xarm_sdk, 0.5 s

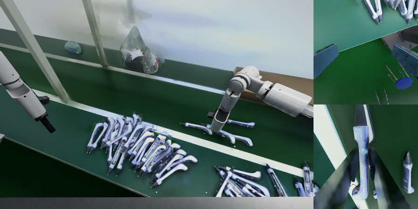R 508 -308 60, 10 -5 -99, 83 -54 11, 15. L 411 430 237, -6 -3 -100, -63 -78 6, 94. Base. Camera 59 -1 709, 69 -1 -72, 0 -100 1
right.set_servo_cartesian([507.6, -308.3, 59.8, 173.6, -0.6, 57.1])
right.set_gripper_position(139)
left.set_servo_cartesian([410.7, 429.7, 236.9, 176.8, 1.5, -39.0])
left.set_gripper_position(850)
base.move(0.0, 0.0, 0.0)

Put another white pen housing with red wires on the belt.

right.set_servo_cartesian([535.0, -317.7, 52.3, 172.6, 0.2, 65.9])
right.set_gripper_position(0)
left.set_servo_cartesian([410.6, 429.6, 237.0, 176.8, 1.5, -39.0])
base.move(-0.2, -0.1, 0.0)
